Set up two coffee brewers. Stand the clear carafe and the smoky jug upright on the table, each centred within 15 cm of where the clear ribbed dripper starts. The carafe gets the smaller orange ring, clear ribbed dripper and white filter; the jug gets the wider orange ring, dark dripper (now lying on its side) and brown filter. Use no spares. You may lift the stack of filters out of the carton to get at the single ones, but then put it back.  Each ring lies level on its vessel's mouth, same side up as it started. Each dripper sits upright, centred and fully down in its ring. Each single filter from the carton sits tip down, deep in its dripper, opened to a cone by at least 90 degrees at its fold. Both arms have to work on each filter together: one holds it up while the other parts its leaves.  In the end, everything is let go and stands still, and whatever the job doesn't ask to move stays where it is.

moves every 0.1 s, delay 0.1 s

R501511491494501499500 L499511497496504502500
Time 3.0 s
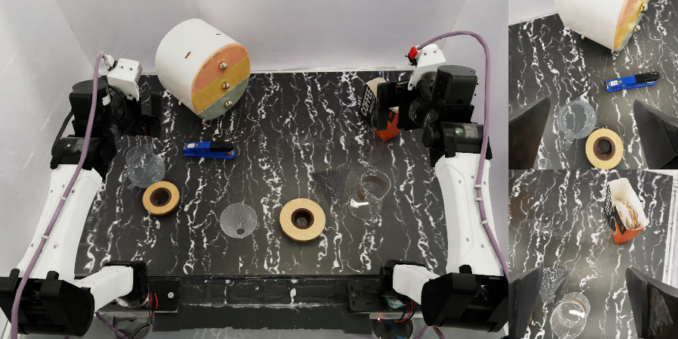C559 R571663388486547587598497517089 L428665391517542589597508477089

R501523482489502499500 L498522494492507504500
R500539468480503498500 L489544492482510506500
R498551456473504497500 L480561492474512508500
R495560447466503496500 L472574494466514510500
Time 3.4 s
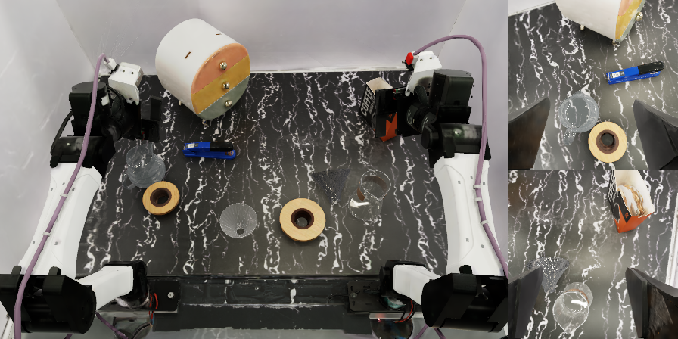C559 R570668384487556582599498517089 L425671391518550585596509474089

R494564443462503495500 L470576495463516510500
R495564445463503495500 L473565498466516508500
R496563448464504495500 L475553501471516506500
R499552458472504495500 L483535501481513503500
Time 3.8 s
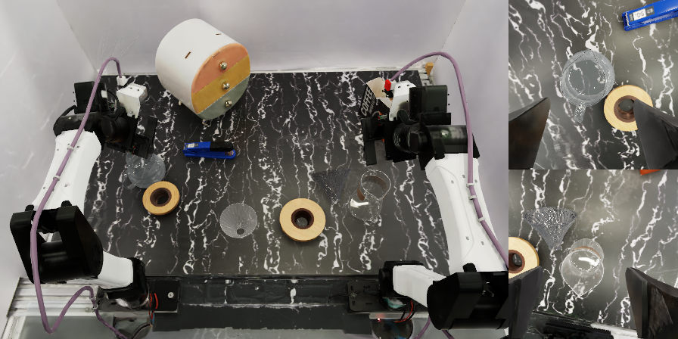C559 R566684370489579560598500518089 L414698391517581556593505464089

R500538467479503496500 L490523501487511501500
R502522479488503497500 L497506500495508500500
R503512487493503498500 L501495502499506499500
R503507492495503499500 L502490503502505498500
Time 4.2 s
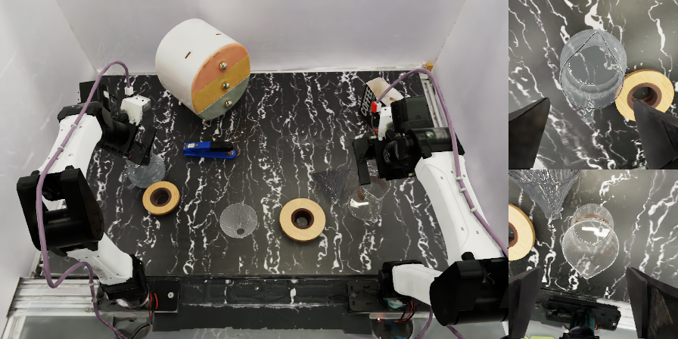C559 R565695362491589544598501518089 L410708390518590540590501457089

R503506493496503499500 L502489504502504498500
R503506494496503499500 L502490504502503498500
R502505494496502499500 L503490504502503498500
R502505494497502499500 L503492503502502498500
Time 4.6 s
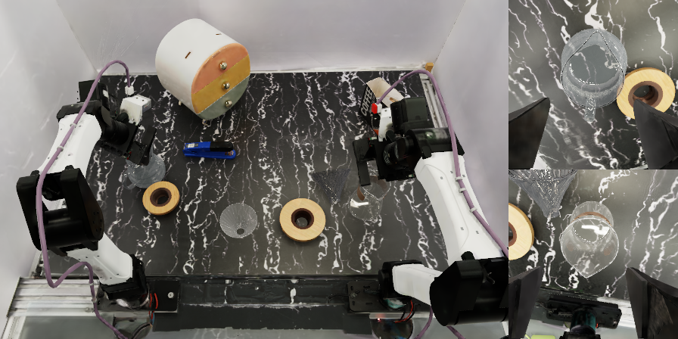C559 R565695362492590543599500517089 L410707390518590541589502455089

R502504496 L503496501
R501503497 L502499499
hold
hold
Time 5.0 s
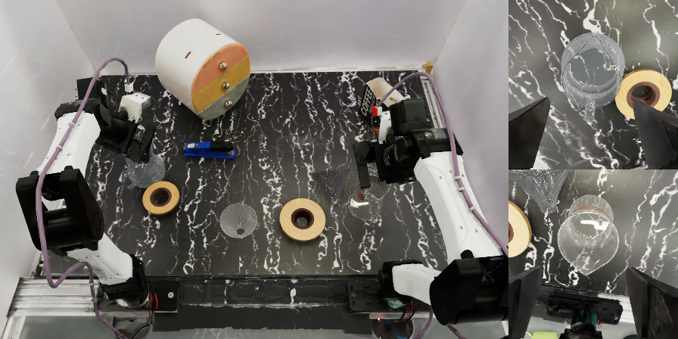C559 R566696360494591541599500515089 L410706391521589541589501454089

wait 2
R499501505502500500500 L499502505502500500500
R499502509503500500500 L498504508
R499510513504500500500 L499513510
R498517517505500501500 L500522512
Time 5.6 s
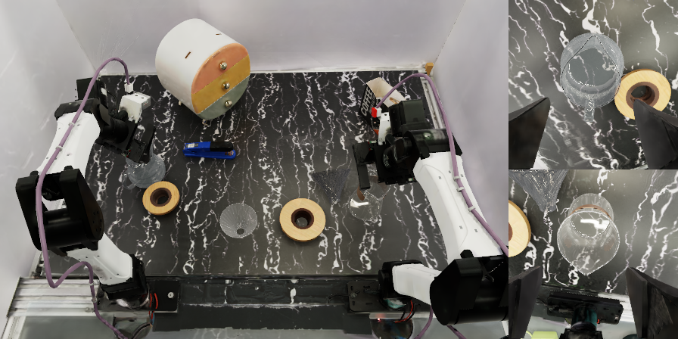C559 R566697360494591540599500515089 L410706391521589541589500454089

R498526518504500501500 L502528511
R498530519503500501500 L504533507499500500500
R498527518503500501500 L505530502
R497522517503500501500 L504523502
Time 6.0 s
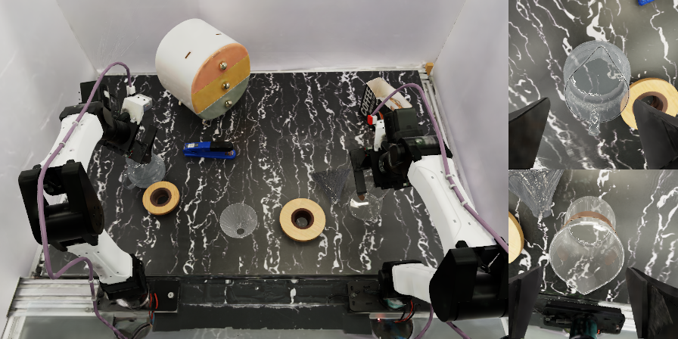C559 R566706361494592538599500515089 L410711394521588542589501454089

R497513516504500501500 L504516500
R498507514505500501500 L504512499
R498502512505500500500 L504512499
R499500510504500500500 L504512498
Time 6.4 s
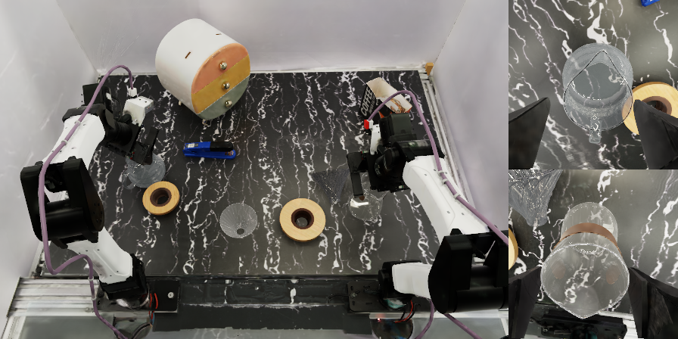C559 R566712363494592538599500515089 L410713394521588542589501454089

R499498509504500500500 L504512498
R499498508503500501500 L503510498
R499498508503500501500 L501506499
R499498507 L499502500
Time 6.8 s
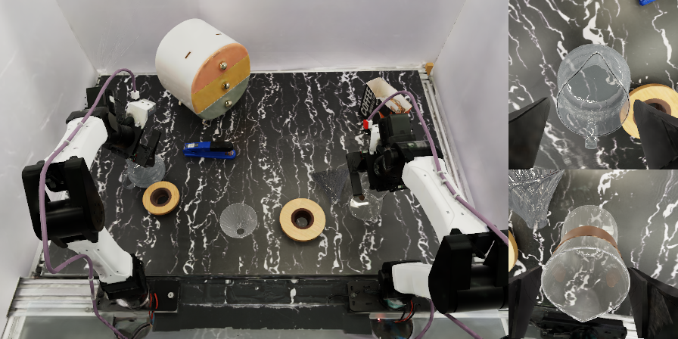C559 R565712363494592539599500515089 L411716394522588541588500453089

R499498507502500501460 L499501499499499501460
R499499505502500500460 L499501499499499501460
R499499503501500500460 L499501498499500501460
R499499502501499500460 L499501498499500501460
